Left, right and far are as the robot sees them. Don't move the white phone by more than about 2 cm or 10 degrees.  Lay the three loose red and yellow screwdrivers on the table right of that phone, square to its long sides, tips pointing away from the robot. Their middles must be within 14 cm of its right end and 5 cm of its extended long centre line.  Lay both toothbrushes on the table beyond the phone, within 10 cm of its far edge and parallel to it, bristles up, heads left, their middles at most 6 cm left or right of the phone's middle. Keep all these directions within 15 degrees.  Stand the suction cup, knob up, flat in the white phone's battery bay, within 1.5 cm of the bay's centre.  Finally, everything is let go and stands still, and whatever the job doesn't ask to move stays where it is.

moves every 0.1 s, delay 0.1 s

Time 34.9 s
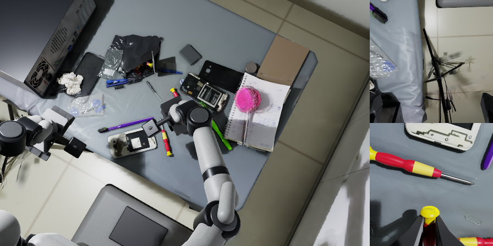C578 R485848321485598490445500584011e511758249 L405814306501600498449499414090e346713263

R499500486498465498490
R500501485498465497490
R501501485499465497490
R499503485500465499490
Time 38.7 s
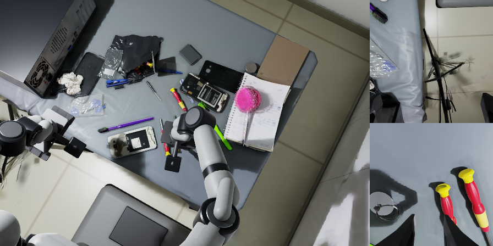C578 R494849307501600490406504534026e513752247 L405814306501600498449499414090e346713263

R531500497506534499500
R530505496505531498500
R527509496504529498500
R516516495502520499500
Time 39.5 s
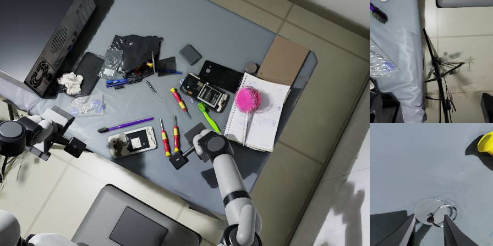C578 R506856306500600499440500580026e522753235 L405814306501600498449499414090e346713263

R500498502
R501498502
R500497502
R500498502
R501498502
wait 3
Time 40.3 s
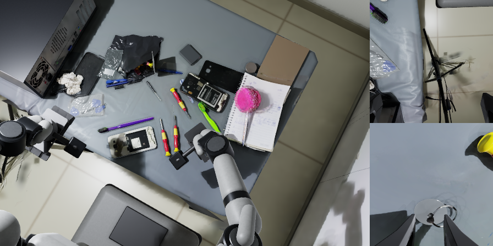C578 R506855306500600500440500580026e522753235 L405814306501600498449499414090e346713263

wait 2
R501501502
R503503503501500499500
R502505502
R500506500
R500507499
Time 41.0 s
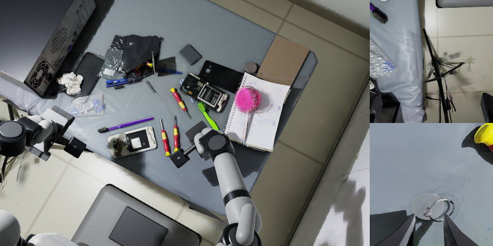C578 R507855307500600501440499580026e522753236 L405814306501600498449499414090e346713263

R500507499
R500506499
R501505499
R500504499500499500481
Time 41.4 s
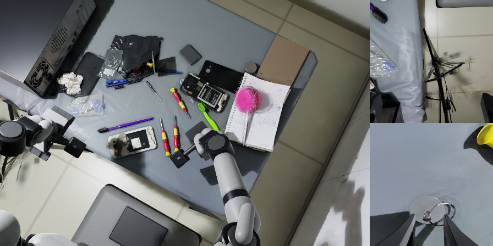C578 R507857307500600501440499580026e521754236 L405814306501600498449499414090e346713263

R500503499500499500481
R500503499500500499493
R500503499500500499505
R500503498
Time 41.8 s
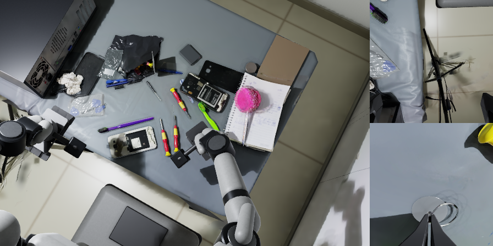C578 R508857308500600501440499580003e521754236 L405814306501600498449499414090e346713263

R499502498
R500496499
R501491500
R501487500
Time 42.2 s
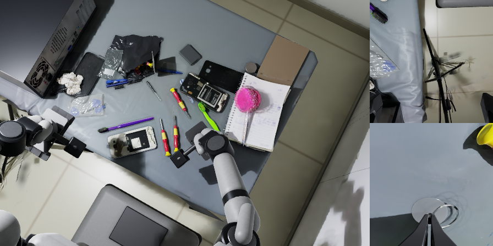C578 R506857308500600502439498579003e522754236 L405814306501600498449499414090e346713263

R505485498
R500482498
R493479498
R495486498
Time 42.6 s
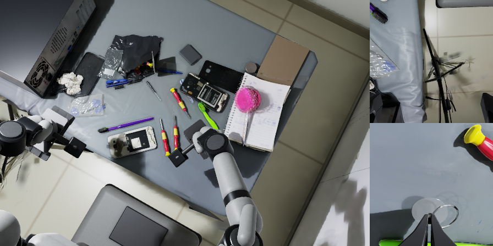C578 R505851308500600502439498580003e523751235 L405814306501600498449499414090e346713263

R501494498
R505500496
R505500496
R502500498
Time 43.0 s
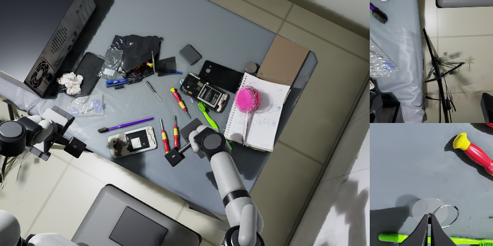C578 R503848308500600502439498579003e523749235 L405814306501600498449499414090e346713263

hold
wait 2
R483499502
R465499504
R441498506
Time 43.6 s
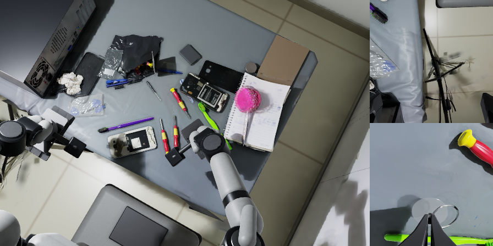C578 R503849307502600501442501581003e522749235 L405814306501600498449499414090e346713263

R428497509500498502500
R427499508
R429501507
R434504504
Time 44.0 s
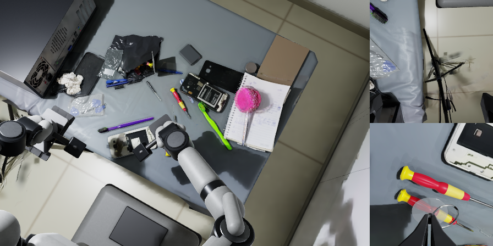C578 R475848311502600501442501581003e516753242 L405814306501600498449499414090e346713263

R438505505500498502500
R458512504
R474518503
R492518501
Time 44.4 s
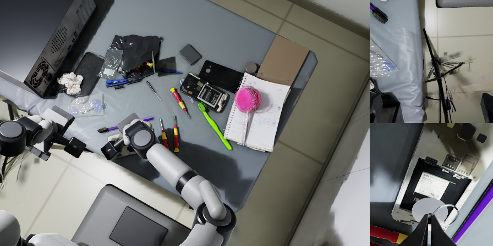C578 R458851312500600500440500580003e509759248 L405814306501600498449499414090e346713263

R495513501
R494507503
R494505503
R495503502
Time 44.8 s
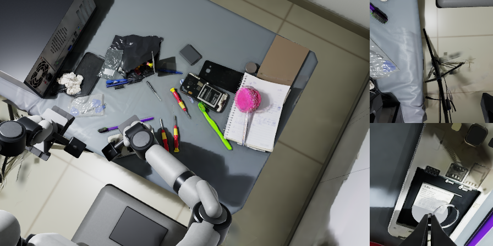C578 R458856312501600499441501581003e507762249 L405814306501600498449499414090e346713263

R495501502
R494500503
R494500503
R496500501
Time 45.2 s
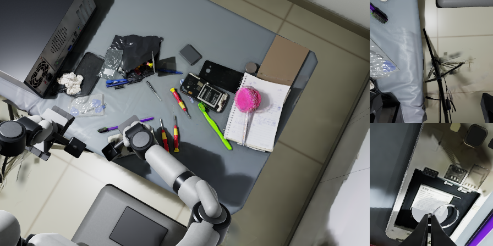C578 R457856312501600500441501581003e507762249 L405814306501600498449499414090e346713263

hold
hold
hold
hold
R500500500500499500520
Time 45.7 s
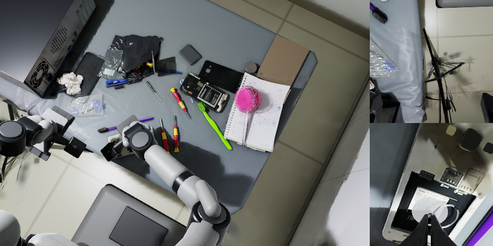C578 R457856312500600500440500580003e507763249 L405814306501600498449499414090e346713263

R500500500500500500520
R500494501500500500510
R500487500
R511479502500508500500
